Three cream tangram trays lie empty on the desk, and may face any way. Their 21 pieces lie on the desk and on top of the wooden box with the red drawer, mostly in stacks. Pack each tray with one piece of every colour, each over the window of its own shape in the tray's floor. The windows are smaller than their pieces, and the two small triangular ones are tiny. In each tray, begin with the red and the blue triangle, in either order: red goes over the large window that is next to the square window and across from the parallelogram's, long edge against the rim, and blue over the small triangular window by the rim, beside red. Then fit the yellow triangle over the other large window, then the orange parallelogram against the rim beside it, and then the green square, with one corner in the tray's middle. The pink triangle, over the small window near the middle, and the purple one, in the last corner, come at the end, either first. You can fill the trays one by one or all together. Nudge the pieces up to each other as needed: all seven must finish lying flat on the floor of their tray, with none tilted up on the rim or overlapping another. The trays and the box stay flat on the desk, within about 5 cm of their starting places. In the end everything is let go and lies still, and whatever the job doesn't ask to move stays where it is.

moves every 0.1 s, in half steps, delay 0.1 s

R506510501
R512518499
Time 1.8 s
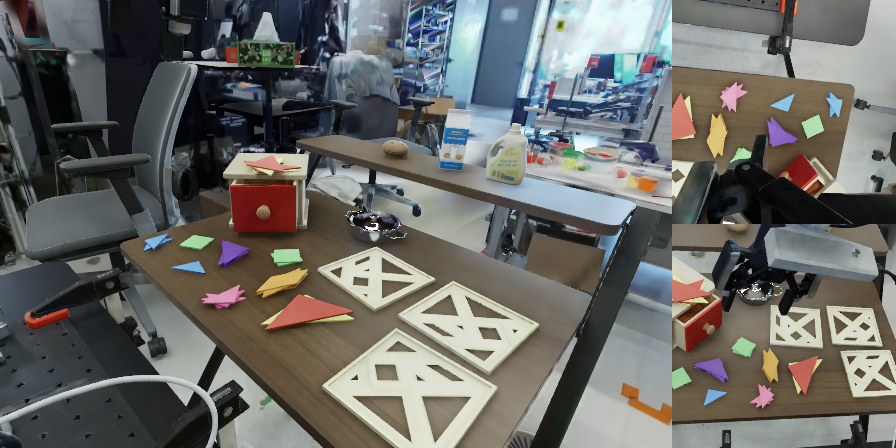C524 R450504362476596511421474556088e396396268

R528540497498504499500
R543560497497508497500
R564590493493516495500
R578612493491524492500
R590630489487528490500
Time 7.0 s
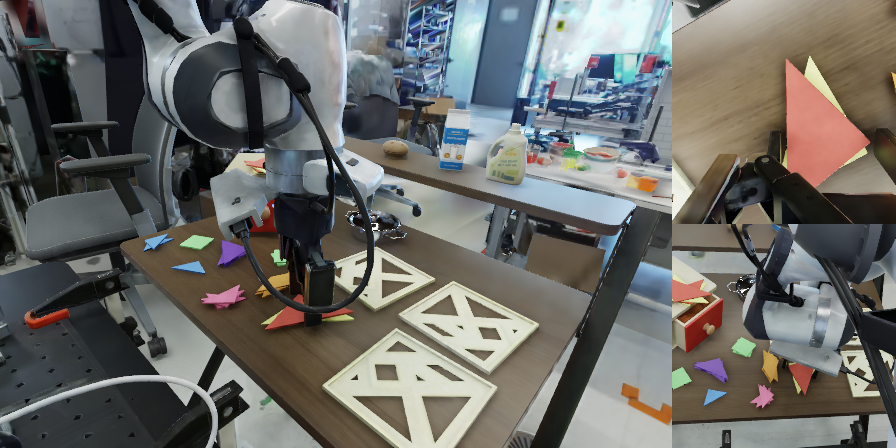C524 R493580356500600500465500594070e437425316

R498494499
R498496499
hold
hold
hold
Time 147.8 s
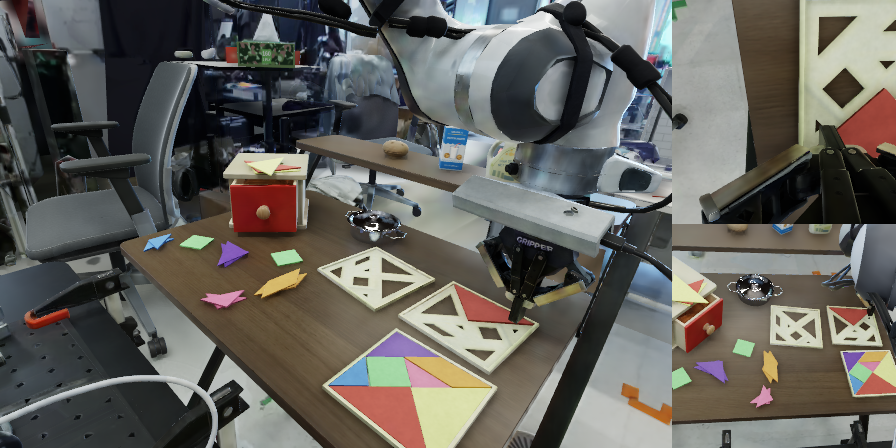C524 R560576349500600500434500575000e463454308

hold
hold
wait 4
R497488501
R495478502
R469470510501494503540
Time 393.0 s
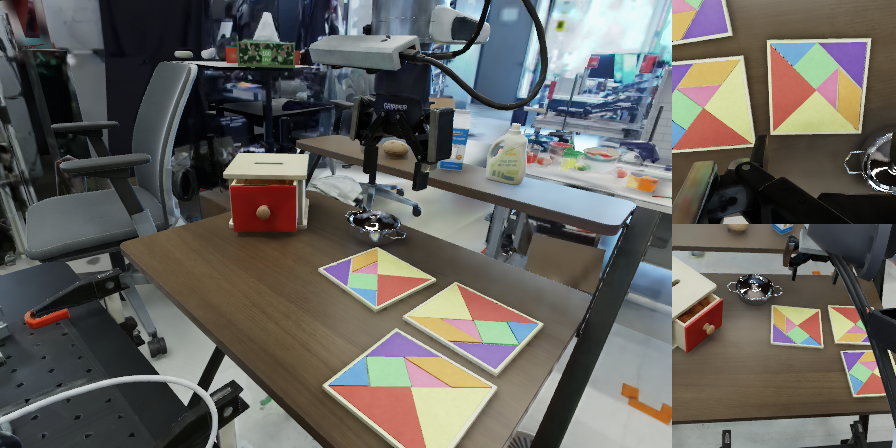C524 R522543376499600499437500578088e437423313

done
